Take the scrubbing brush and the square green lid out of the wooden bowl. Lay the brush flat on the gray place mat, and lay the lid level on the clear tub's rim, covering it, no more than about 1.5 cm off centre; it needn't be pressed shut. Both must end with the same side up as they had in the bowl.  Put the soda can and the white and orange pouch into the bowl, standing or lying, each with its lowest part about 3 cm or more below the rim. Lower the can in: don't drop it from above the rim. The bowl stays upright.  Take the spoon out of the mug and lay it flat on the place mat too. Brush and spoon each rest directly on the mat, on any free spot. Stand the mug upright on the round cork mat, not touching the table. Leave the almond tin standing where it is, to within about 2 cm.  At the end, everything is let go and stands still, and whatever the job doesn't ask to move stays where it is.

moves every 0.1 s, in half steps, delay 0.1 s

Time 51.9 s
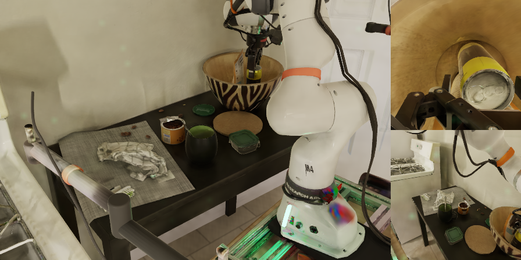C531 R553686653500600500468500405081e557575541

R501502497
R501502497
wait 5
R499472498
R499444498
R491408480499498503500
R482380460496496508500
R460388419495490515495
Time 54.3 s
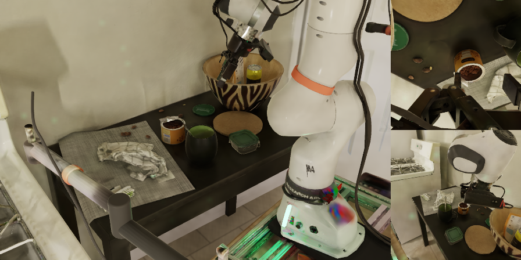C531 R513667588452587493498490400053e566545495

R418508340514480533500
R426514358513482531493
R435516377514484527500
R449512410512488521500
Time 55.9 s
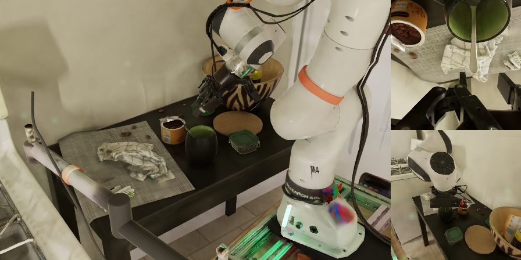C531 R497671556433574493511500401045e570543480

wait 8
R489524506500498500500
R477546508500496500500
R464566506
R456578503
R458572500
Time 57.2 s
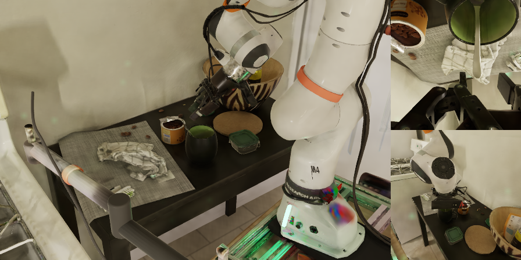C531 R493677556433574493511501401045e566544486

R464558500
R473540503
R480526505
R489512506
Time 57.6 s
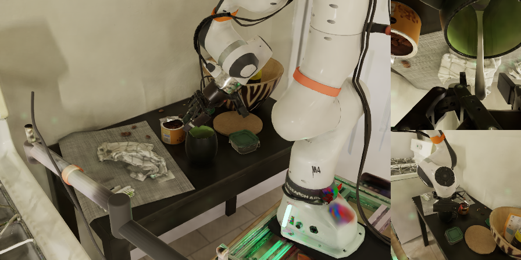C531 R488685555433574491512499401045e560545494

R496504506
R498500505502498499460
R499498504502498499460
R501498502500498500460
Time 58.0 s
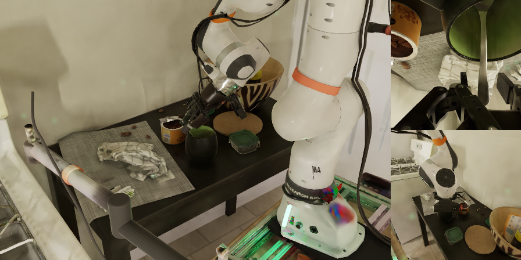C531 R487686556433574491512500401038e558546496

R501500502500498500468
R502474499500498500479
R502450499500498500489
R502402499500500500490
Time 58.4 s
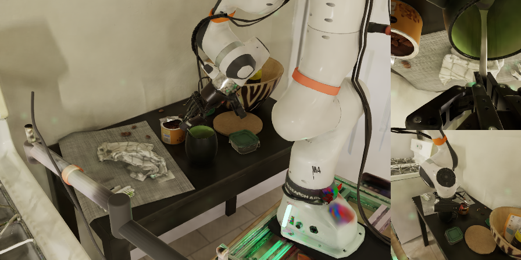C531 R487685556434574491513500401010e559546495

R503358497500500500490
R506340492499502503490
R509338484
R515370478
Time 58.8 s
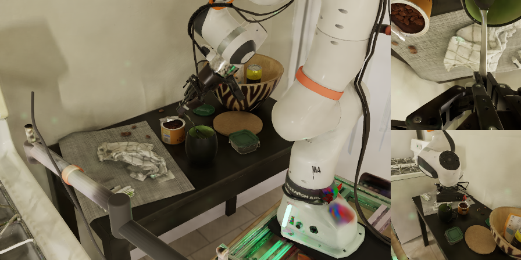C531 R485670559434575492514502401010e565544486

R525402474
R527444474494500500490
R527474475493500498490
R524490479493500498490
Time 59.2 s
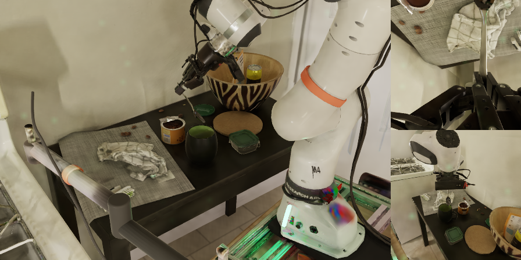C531 R484655559433574494513503401010e572543475

R522498479493500498490
R521496482493500498490
R521496482493500498490
R518492485
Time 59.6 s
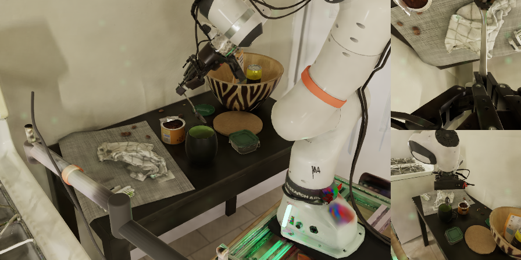C531 R485655557433574492513502401010e573543473

R511492490
R506494494
R501496497
hold
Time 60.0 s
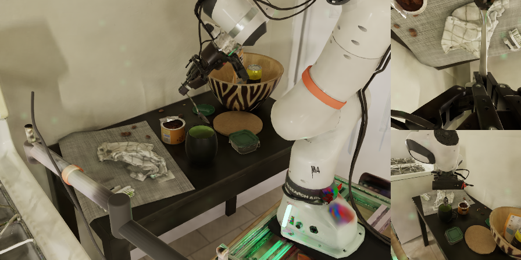C531 R487654556434574491513500401010e574543471

hold
R499502503
R499502503
R499502503
R499502503
R499502503
R498502501
R498502501
R470504498493506492490
R440504494487512481490
R393504487480522467490
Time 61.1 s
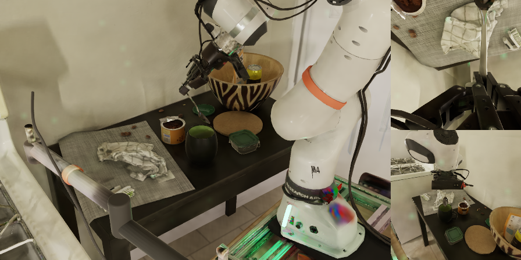C531 R486654555435576490510496401010e573543471

R395504493485520469490
R373506494484526466490
R401508501486522473490
R386510502485528469490
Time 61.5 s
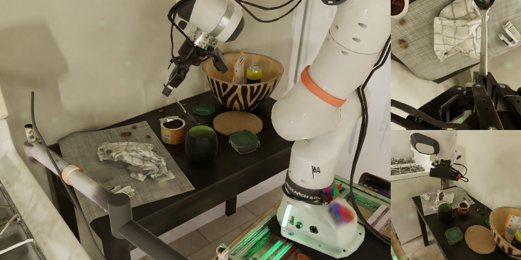C531 R472654551449585488499485401010e568543475

R400510506489526474490
R377510501485530469490
R393508502489526476490
R372508497486530471490
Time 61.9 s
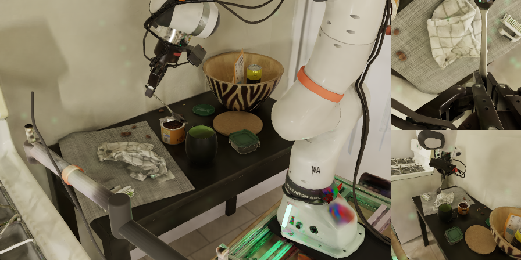C531 R461654550460591488485481403010e562544481

R390508496488526477490
R366506488485532469490
R388506489487526475490
R359518484486534467490
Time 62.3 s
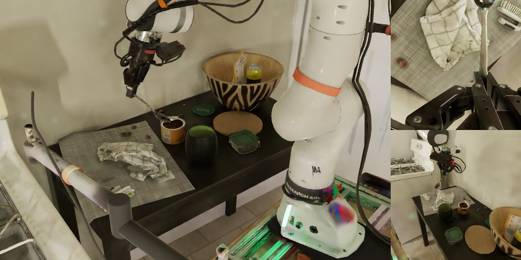C531 R448655550473596489467480408010e553546491

R333532479483540459490
R318568478484544455490
R309602476486544454490
R331646486489540462490
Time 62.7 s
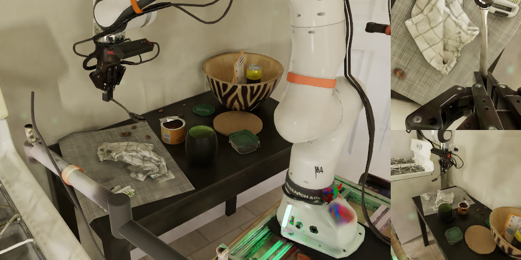C531 R431658546492599488446486417010e538555503

R354672490492534467490
R377686493494528472490
R388684491495524474490
R405664489497520480490
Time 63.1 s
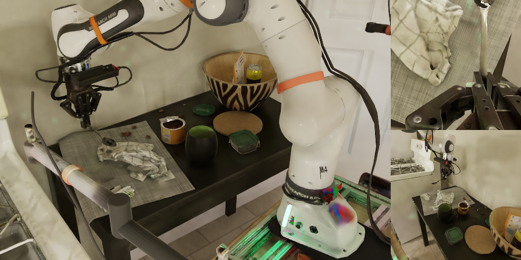C531 R414681545508599485431495428010e516577514

R416646490497516486490
R435620491500510494490
R452602491
R465578491
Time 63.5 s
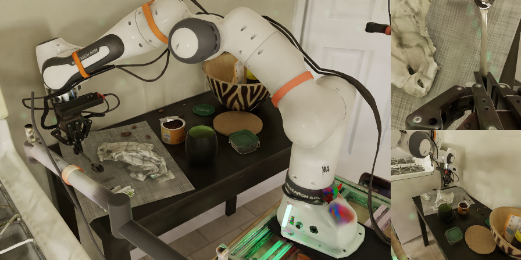C531 R406704544516597484425501434010e503598515

R471562489
R473544489
R474534486
R473522484
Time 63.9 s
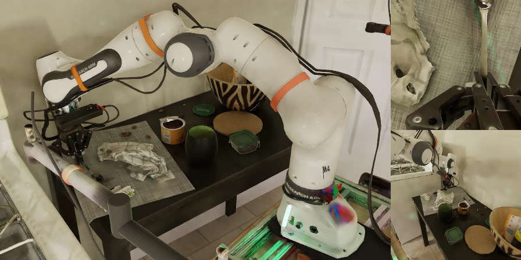C531 R405713545517597483425502434010e500606516

R473516484
R475510483
R478510485
R478510485499498504520
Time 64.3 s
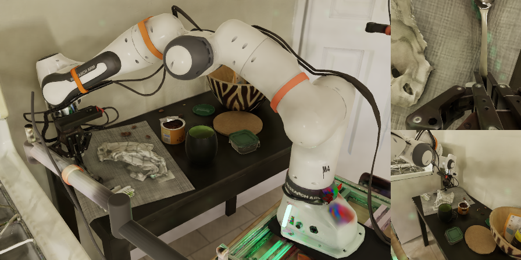C531 R405714545516597483425502434010e500608516

R478510485499498504520
R480508486499498503520
R485508488499498503511
R492506494
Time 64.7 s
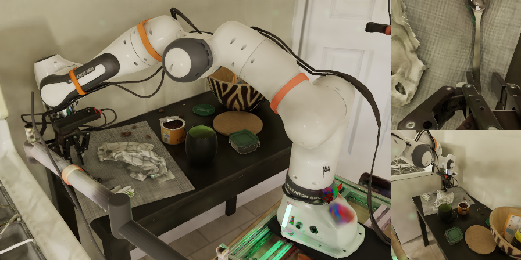C531 R403715544516597484425501434030e499609515

R497502499
hold
hold
hold
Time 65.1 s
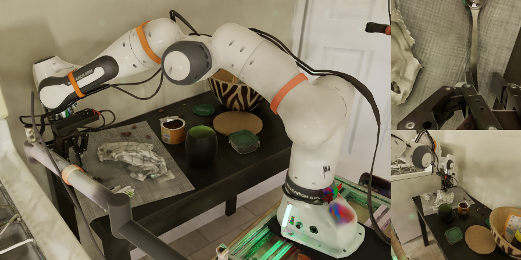C531 R402715544516598484425501434031e499610514

hold
hold
hold
hold
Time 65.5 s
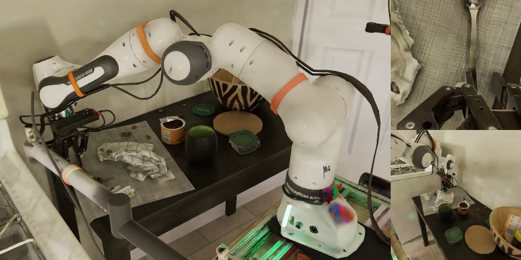C531 R402715543515597484425501434031e499610515

hold
hold
hold
hold
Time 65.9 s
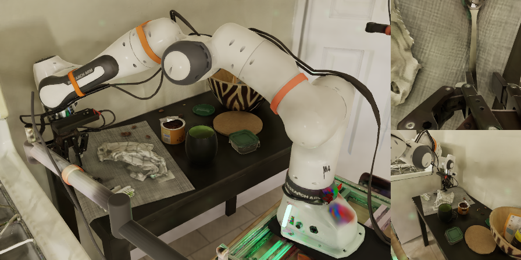C531 R402715543515597483425500434031e499610515

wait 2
R506468498
R512440498
R547400502501502504500
R553408500
R589388500501500504500
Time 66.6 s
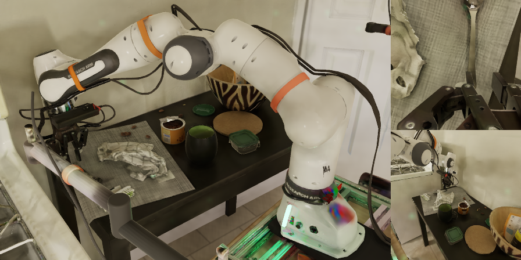C531 R403707545513598484425499434031e502602515

R624378496502500506500
R652366493502500506500
R683372490503500508505
R710388483503498508505
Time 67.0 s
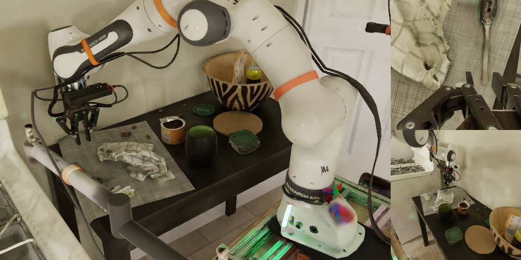C531 R415688550507599485424495435032e514580514

R734426477503498508506
R752464468502498506500
R761500463502498506500
R757516464505498507500
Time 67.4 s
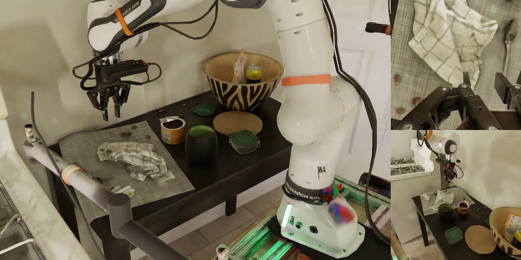C531 R438676553500599486424491435037e532560509

R739514475508498510505
R724502484509500514505
R698496491509500514505
R676498495511498513500
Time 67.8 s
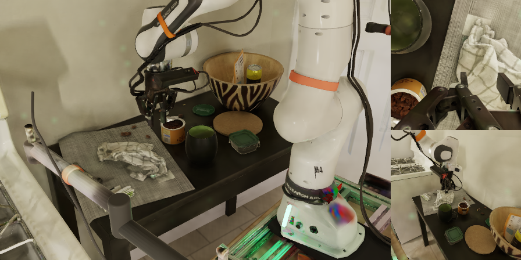C531 R476681552495599486424487436043e551548497

R633500493510498511500
R599502492510498509500
R554498491506496506500
R525494493506496504500
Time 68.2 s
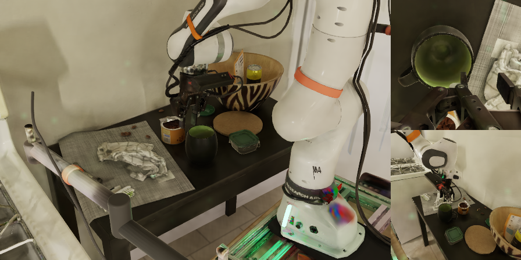C531 R493682552491599489425486436043e559545489

R505492496505496502500
R497490499
R496492499
R496492499
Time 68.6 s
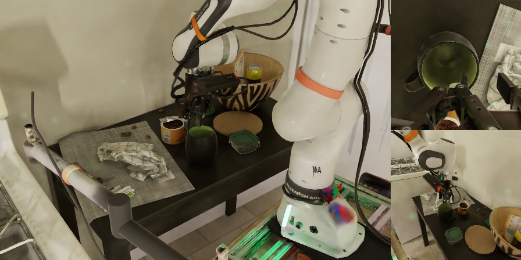C531 R495682551490599490425486435043e561544487

R497492499
R497494497
R497496497
R499500496
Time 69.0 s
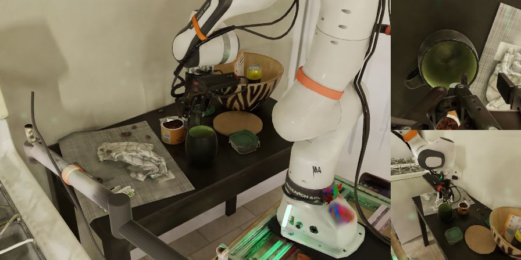C531 R495681552489599491426486434043e562544486

hold
hold
hold
hold
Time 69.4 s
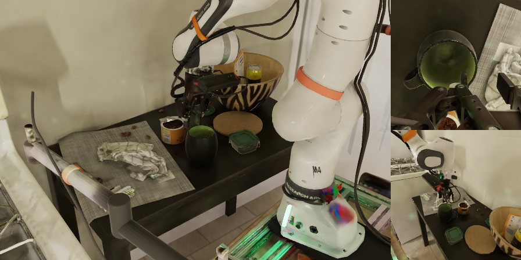C531 R495681551489599491426486434043e562544486

hold
R496524501
R494548500
R494570496
R493586492
R491582493
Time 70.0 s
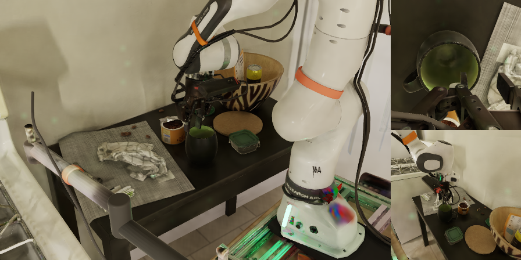C531 R495687551489599493426487434043e559545489

R489570493
R490552497
R490540497
R489526500
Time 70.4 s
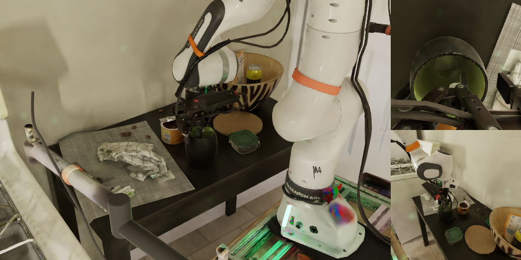C531 R495695550490599492426487434043e555546494

R489518500
R490512501
R490510501
R490508501496500501460
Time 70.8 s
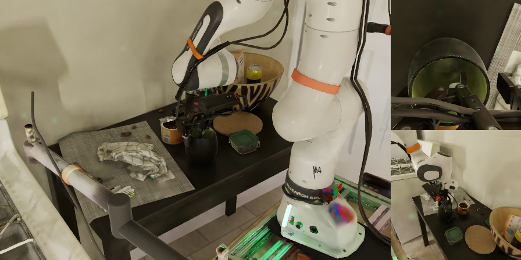C531 R495696550490599492426487434043e554547496

R490508501496500501460
R490508501498500501460
R492508503498500501470
R494482502498500501480
